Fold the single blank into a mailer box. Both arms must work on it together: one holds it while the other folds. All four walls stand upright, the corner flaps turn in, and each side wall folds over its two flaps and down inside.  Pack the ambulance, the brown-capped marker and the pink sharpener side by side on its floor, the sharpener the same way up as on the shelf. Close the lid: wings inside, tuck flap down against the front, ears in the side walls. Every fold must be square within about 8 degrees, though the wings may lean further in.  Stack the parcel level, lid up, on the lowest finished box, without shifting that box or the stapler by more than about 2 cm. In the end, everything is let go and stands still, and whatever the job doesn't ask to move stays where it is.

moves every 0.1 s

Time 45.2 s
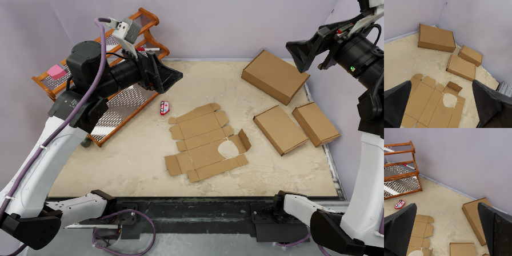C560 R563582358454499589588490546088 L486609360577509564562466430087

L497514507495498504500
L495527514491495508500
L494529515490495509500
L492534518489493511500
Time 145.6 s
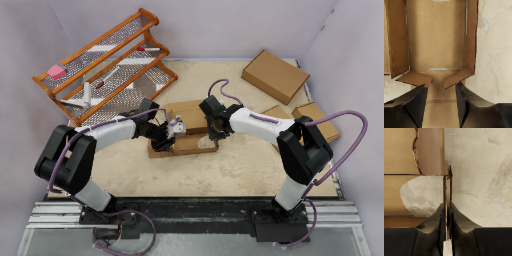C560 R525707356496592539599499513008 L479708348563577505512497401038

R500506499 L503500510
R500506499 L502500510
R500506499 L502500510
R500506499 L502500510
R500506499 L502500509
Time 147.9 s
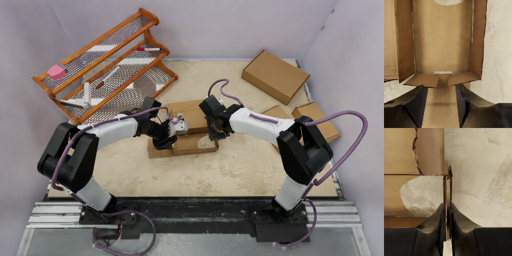C560 R525707356495592540599499513008 L479707350562578507513499401038

R500506499 L480470494500492501500
R500506499 L483472492499485502500
R500506499 L485478490497480503500
R500506499 L484484489495475504505
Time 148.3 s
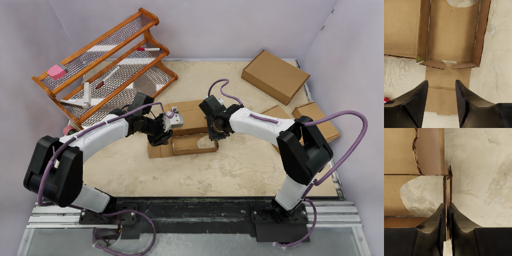C560 R525707356495592540599499513008 L476697351561577518526502403039

R500506499 L483489487494473505505
R500506499 L482494485494472505506
R500506499 L482497485493472505500
R500506499 L481500487492471504500
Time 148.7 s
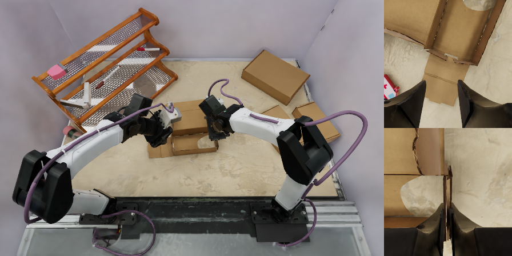C560 R525707356495592540599499513008 L473693350553579530548501412045

R500506499 L481502489491471503500
R500506499 L482505490490471502500
R500506499 L482506490490471502500
R500506499 L483507490490472501500
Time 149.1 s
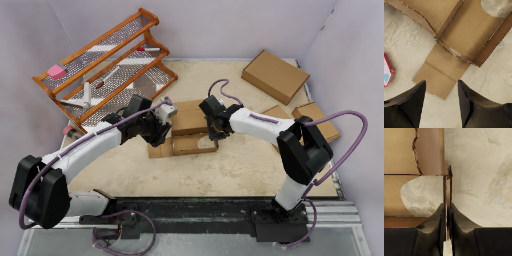C560 R525707356495592540599499513008 L470692350544581538569496428045

R500506499 L484506490490472500500
R500506499 L484506490490472500506
R500506499 L484506491490472500506
R500506499 L484506491490472500505
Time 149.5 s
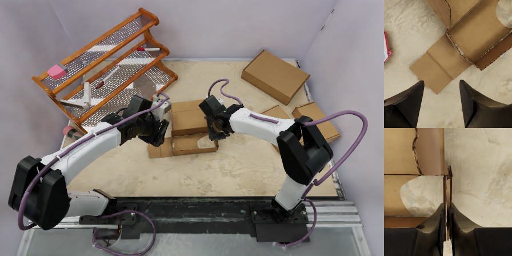C560 R525707356495592540599499513008 L467693349535584541585490448050

R500506499 L484506492491472500500
R500506499 L484505493491472500500
R500506499 L483505495492472500500
R500506499 L483505495491471500500
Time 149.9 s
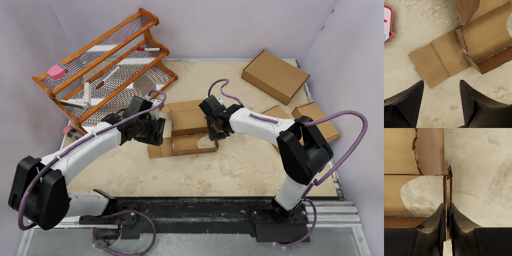C560 R525707356495592540599499513008 L465694348528587541593486467051

R500506499 L483504497492471500500
R500506499 L484505497491471500500
R500506499 L485505498492471500500
R500506499 L486509499493477500505
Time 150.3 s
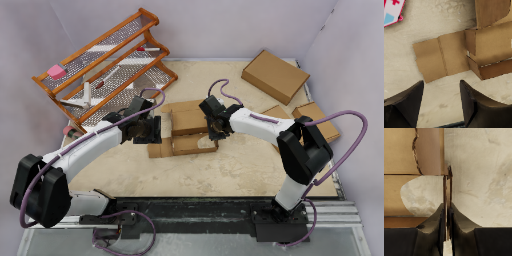C560 R525707356495592540599499513008 L463695347519590540598482495052

R500506499 L487512499495483501505
R500506499 L488513499497489502500
R500506499 L489514498498492502500
R500506499 L489515497498493503500
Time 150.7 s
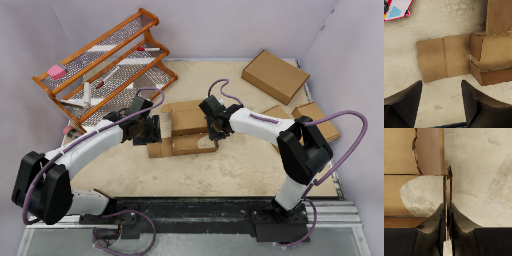C560 R525707356495592540599499513008 L462697348516591539598481505056

R500506499 L489517497498494503500
R500506499 L489517498498494503500
R500506499 L490515499499495502500
R500506499 L490511499500496502500
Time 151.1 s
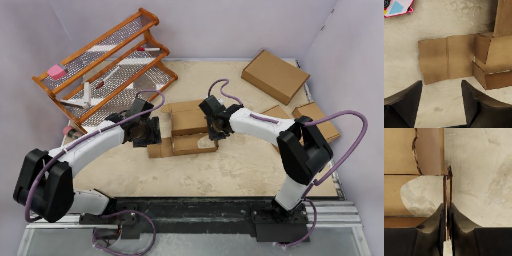C560 R525707356495592540599499513008 L462700347514591538598481508056

R500506499 L491509499500497502500
R500506499 L491507499500498502500
R500506499 L491507498500498503500
R500506499 L491507498499498503500
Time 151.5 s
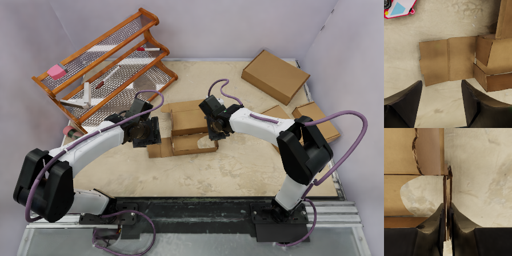C560 R525707356495592540599499513008 L461701347514591539598481509056

R500506499 L492506498499498503500
R500506499 L495503499
R500506499 L497502499
R500506499 L499502499
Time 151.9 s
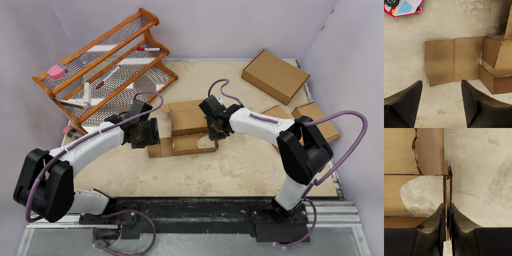C560 R525707356495592540599499513008 L459702347511592539598483510056

R500506499
R500506499
R500506499
R500506499 L512491497500499501489
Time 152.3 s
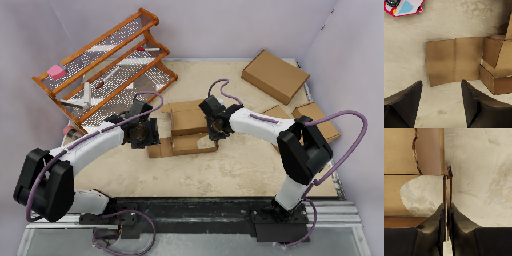C560 R525707356495592540599499513008 L459702347511592539598484511054

R500506499 L524481495500498503489
R500506499 L536480497499498506487
R500506499 L544480501499498507495
R500506499 L542489503499496509492
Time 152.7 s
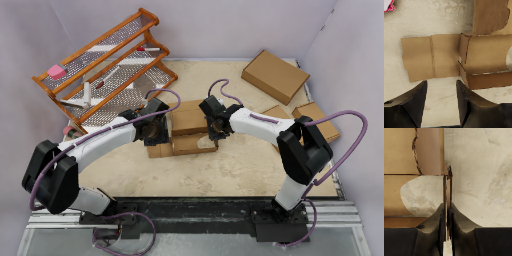C560 R525707356495592540599499513008 L471698348508592539599487510040

R500506499 L538496502498495510495
R500506499 L524497500498496508500
R500506499 L511495500499496505500
R500506499 L498494498500497504500
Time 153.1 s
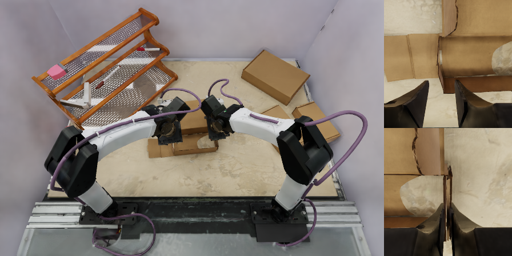C560 R525707356495592540599499513008 L480699348501593537599494512036

R500506499 L496503498500498503500
R500506499 L498512499500499503500
R500506499 L499522499
R500506499 L500530499500500503500
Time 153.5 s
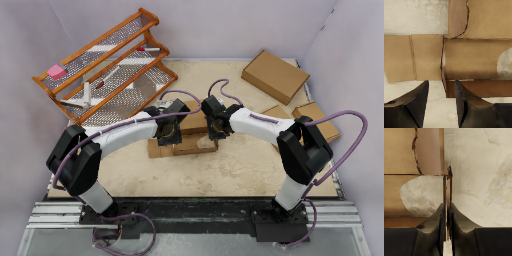C560 R525707356495592540599499513008 L479703348498593537599496514036

R500506499 L502525499500500503482
R500506499 L505515502501500503482
R500506499 L507504503502500501469
R500506499 L505499502502501501481
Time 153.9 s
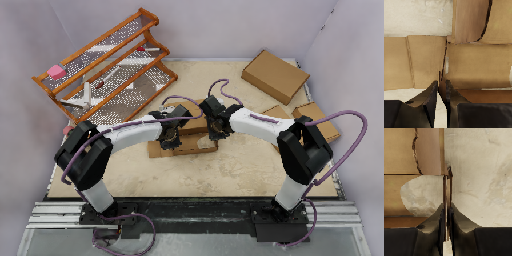C560 R524707356495592540599500513008 L479709348496593536599499514006

R500506499 L504496502502501500490
R503506498 L500497499
R503506498 L500497498
R503506498 L500497498
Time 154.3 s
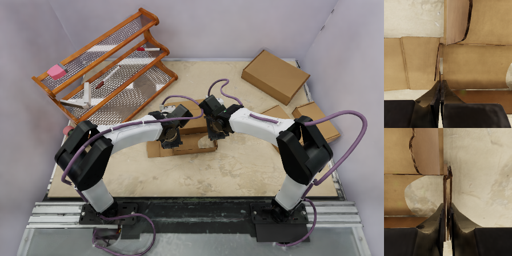C560 R524707356494592540599501513008 L480709348497593537599498515001

R503506498 L500497499
R503506498 L500497499
R503506498 L500497499500501501520
R503506498 L500498499500501501520
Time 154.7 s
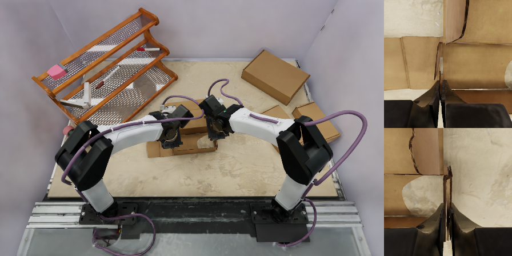C560 R524707356494591540599501513008 L480708348496593537599499514011

R503506498 L500498499500500501517
R503506498
R503506498 L501499502
R503506498
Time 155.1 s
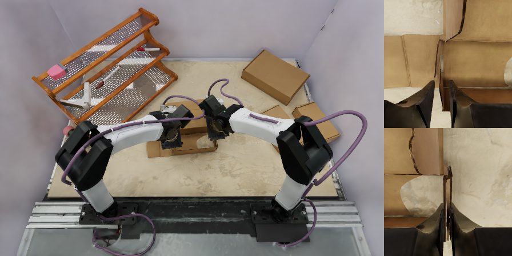C560 R524707356494591540599501513008 L480708348495593537599500514020

R503506498
R503506498
R503506498
R503506498 L501486500500500498500
R503506498 L501472500500500497500
R503506498 L492465499501500494509
R503506498 L482463497501500492509
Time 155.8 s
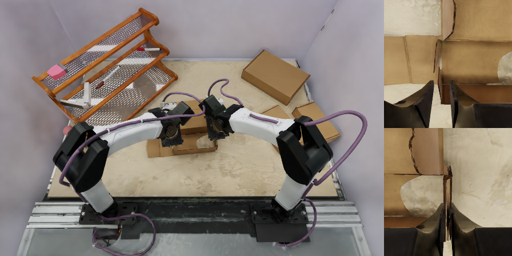C560 R524707356494591540599501513008 L480702349497592539599497514025

R503506498 L467474492500500491521
R503506498 L457490489498501492515
R503506498 L455506485496502494510
R503506498 L472509488497504495500
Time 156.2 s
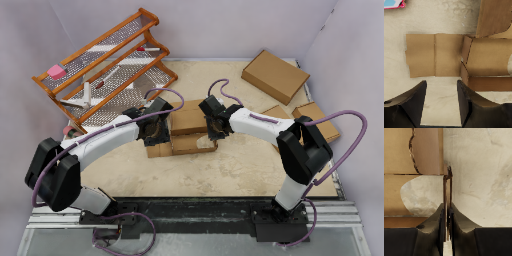C560 R524707356494591540599501513008 L467697347501592539598492518043

R503506498 L484508496499505494513
R503506498 L491507501501505493513
R503506498 L490509503501504493510
R503506498 L489509502501503494500
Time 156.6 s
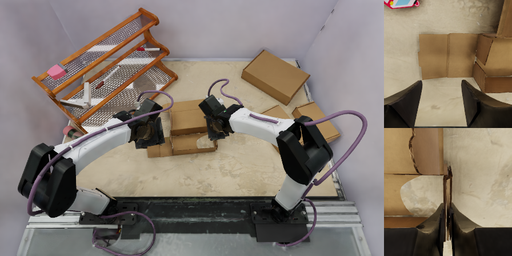C560 R524707356494591540599501513008 L462700346503593537598490516056

R503506498 L493506503502503494500
R503506498 L496505502502503494500
R503506498 L496504502502503494500
R503506498 L496504502502503494500
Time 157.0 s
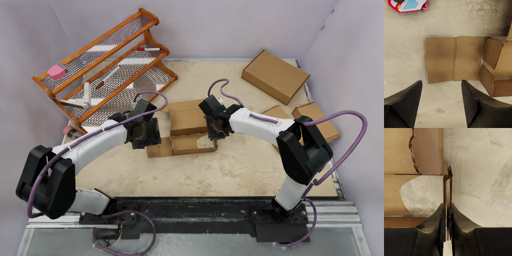C560 R524707356494591540599501513008 L459702347505593537598489516056

R503506498 L496504502502503494500
R503506498 L497504502502502495500
R503506498 L500502501502502495500
R503506498 L502501501502502496500
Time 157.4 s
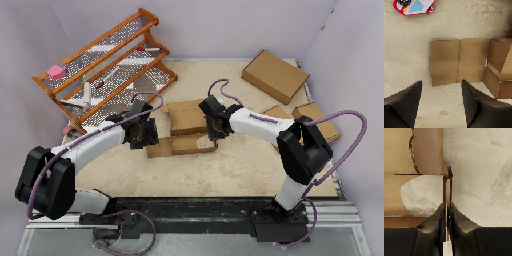C560 R524707356494591540599501513008 L457703347506593537598487515056

R503506498 L503500500502502496500
R503506498 L502500500502502496500
R503506498 L502500500502502496500
R503506498 L502500499501502496500
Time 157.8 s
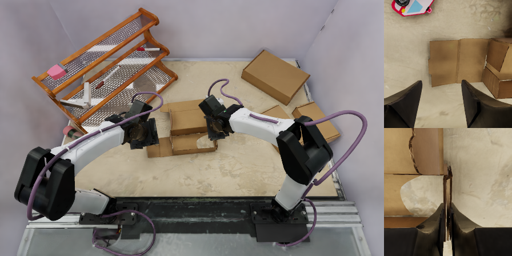C560 R524707356494591540599501513008 L457703347508592538598486514056

R503506498 L502500500501501497500
R503506498 L502500501
R503506498
R503506498
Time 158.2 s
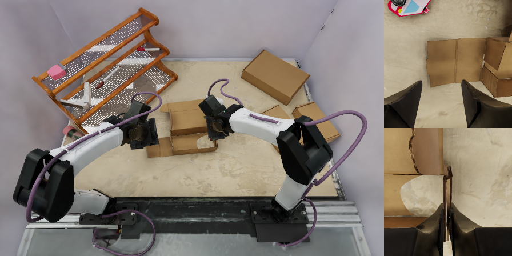C560 R524707356494591540599501513008 L458703347510592539598483513056

R503506498
R503506498
R503506498
R503506498 L498504500501500494500
R503506498 L496508501502501488500
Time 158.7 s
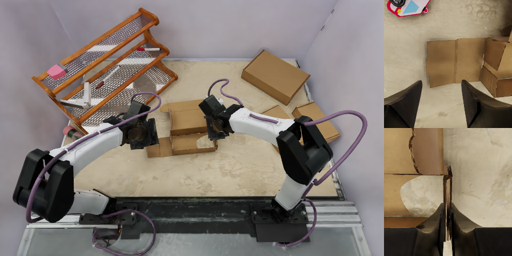C560 R524707356494591540599501513008 L457704347512591539597481514056

R503503498498501500494 L495512502502501482500
R503499498498501501494 L499511504503503479500
R503496498498501502494 L506508507504505482500
R503492498498501503494 L510506507505506486500
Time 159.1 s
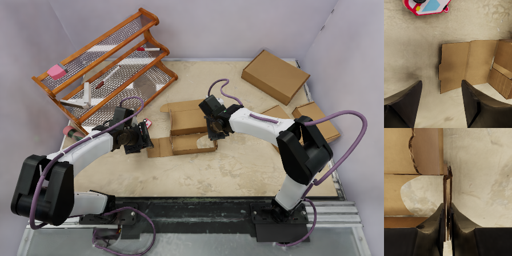C560 R524707356494592540599501513008 L453709347525588540593467517056

R503492498498501503494 L513505507505505491500
R503493498498501502494 L512507506503504494500
R503493498 L512506504502503496500
R503493498 L513505504500502498500
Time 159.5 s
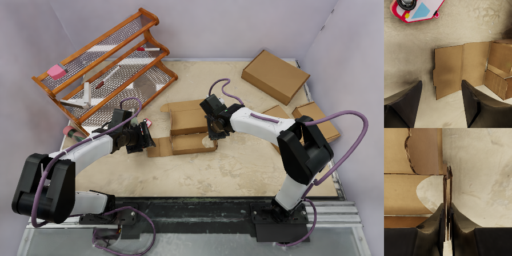C560 R524707356493592539599502512008 L455710348530585542591461513056

R503493498 L515503502
R503493498 L517502501
R503493498 L517501503
R503493497 L516500505
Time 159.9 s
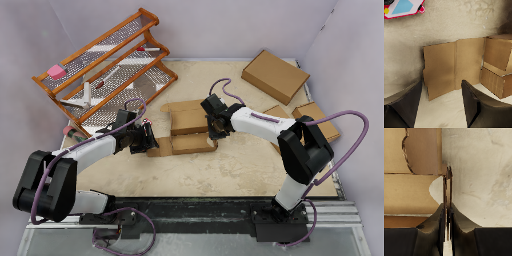C560 R524707356492592538599504512008 L459711347533585541591460510056

R503494497 L512500506
R502494498 L509499507
R501497500 L506496507
R499499503502500499494 L506494507
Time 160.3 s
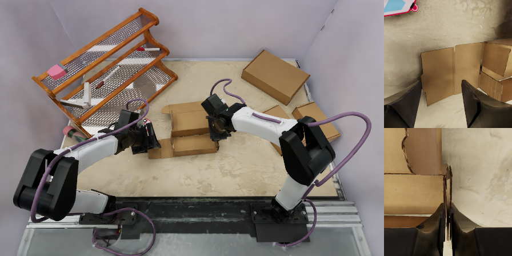C560 R525706355493593536599503512008 L460711347533585541591460511056

R498502504 L507492507
R498504504503500498494 L508490507
R498506504503500497494 L507489505
R498508504503500496494 L507489503
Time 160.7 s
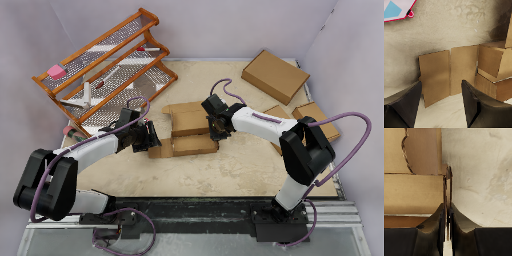C560 R525706355493593536599503512008 L461709349532585542591460510056

R499508505503501496494 L509487502498499503500
R499508505503501497494 L511485502498499506500
R499507505502500497494 L514485502498499512500
R498508504502500497494 L514487502497498518500
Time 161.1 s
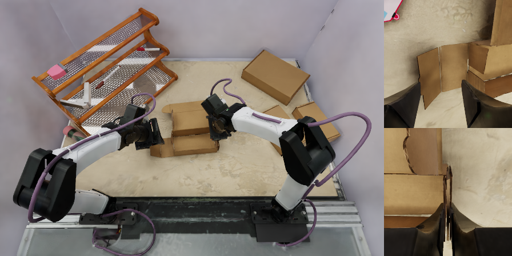C560 R525706355494593537599502511008 L465704350529586542593465508056

R498508504502500497494 L507499501495497523480
R498508504502500497494 L499511499494496527480
R498507504 L489519496493494529460
R499505504 L484519494494494528463
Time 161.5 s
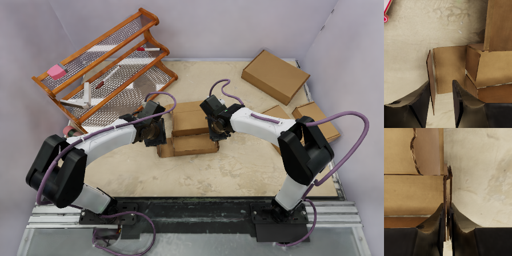C560 R525707355496592538599499512008 L468706350510592539599486508018

R499505504 L485511497496495521471
R499504504 L488504499498496513494
R498504502 L495500499499498507500
R498504502 L495500498499498506500
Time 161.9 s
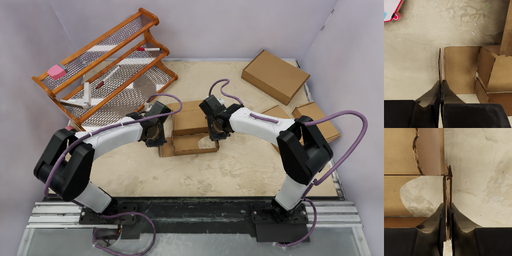C560 R525707356497592539599498512008 L466708350501593538599495510001

R498504501 L496493498499498506500
R498504501 L498486498499498506500
R498504501 L501480499499498505500
R498504501 L503478499499499504500
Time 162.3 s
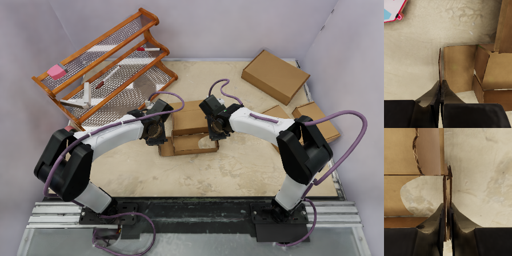C560 R525707356497592539599498512008 L466705350498593538599498511001

R499504501 L507478499499499503500
R499504500 L510479499499499503500
R499504500 L508485498499499503500
R498504500 L509489499499499503500
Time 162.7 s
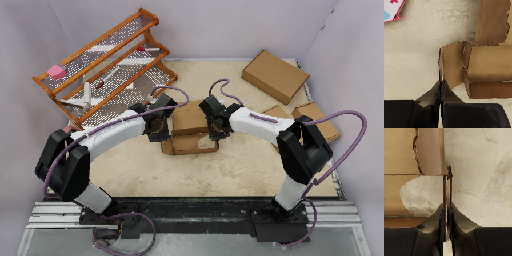C560 R525707356497592539599499512008 L470698351498592538599498510001

R499504500 L508493499499498503500
R499504500 L507495499498498503500
R499504500 L508496499498499503500
R499504500 L508497499499499502500
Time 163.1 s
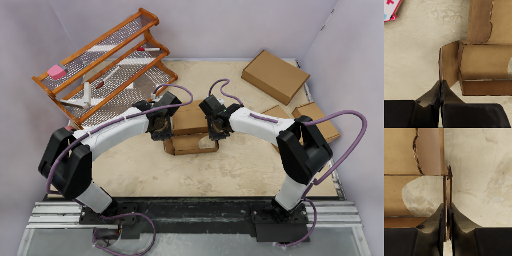C560 R525707356497592539599499511008 L472696351497592538599499510001

R499504500 L507499498499499502500
R499504500 L508499498
R499504500 L510499499
R499504500 L511499499
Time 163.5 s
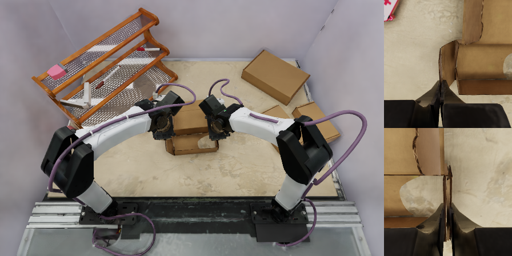C560 R525707356497592539599499511008 L474695351496592538599499510001

R499504500 L509500498
R499504500 L506501498
R499504499 L503502498
R499504500 L502502498
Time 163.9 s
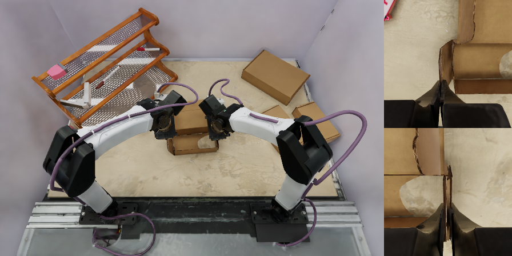C560 R525707356497592539599499511008 L476694352497592539599499510001

R499504500 L502502498
R499504500 L502503498
R498504499 L502503498
R498504499 L501503498
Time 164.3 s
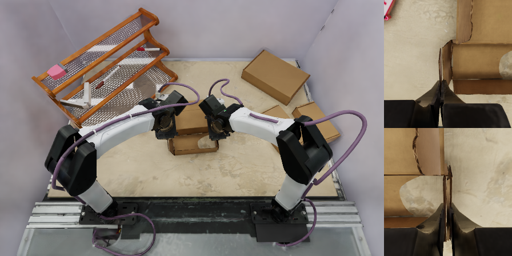C560 R525707356497592539599499511008 L476695352496592538599500511001

R499504500 L500502498
R499504500 L500500498
R499504500 L500499498
R499504500 L500499498
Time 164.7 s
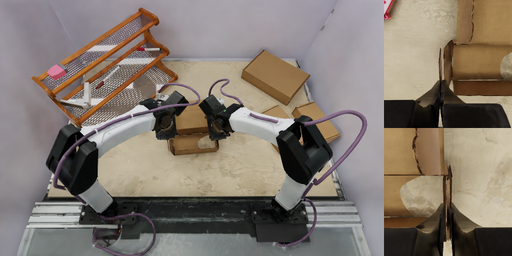C560 R525707356497592539599499512008 L476695351495592538599501511001

R499504500 L500499498
R499504500
R499504500
R499504500
R499504500
R499504499 L503499499
R499504499 L506498500
R499504500 L506499500
R499504500 L504501500
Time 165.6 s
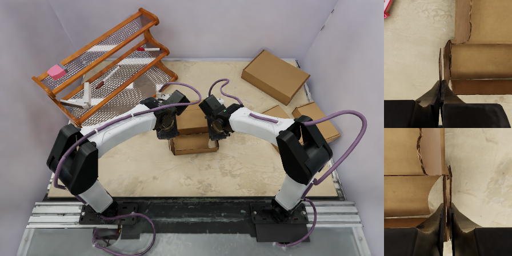C560 R525707356497592539599498512008 L477694351495592538599500512001

R499504500 L504502500499500501526
R499504499 L506502500499500501526
R498504499 L506502501499500501522
R499504499 L505501503
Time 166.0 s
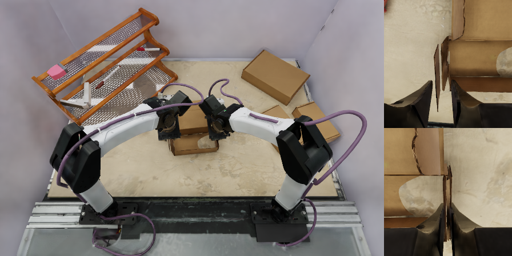C560 R525707356497592539599498512008 L478694350494593536599502512026

R499504500 L509500505502501496500
R499504500 L515500507503501492500
R499504500 L521500508504501489500
R499504499 L525500510505501487500
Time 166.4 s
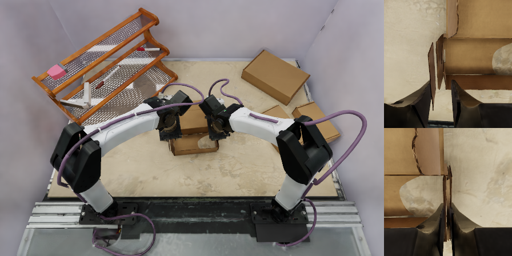C560 R525707356497592539599498512008 L481694350498594535599497513026

R499504499 L525505510505501487500
R499504499 L524510509505501488500
R499504500 L517510508504501491500
R499504500 L515511508505501492500
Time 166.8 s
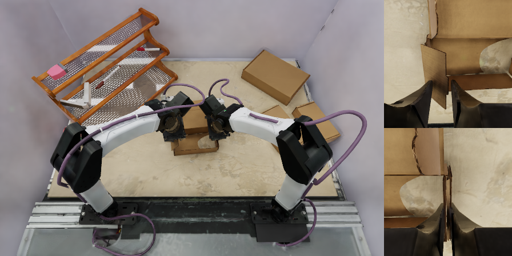C560 R525707356497592539599498512008 L486696350506593535599489513026

R499504500 L513512509505501492500
R499504499 L512514508505500493500
R499504499 L510514508504500493500
R499504499 L509516508504500493500
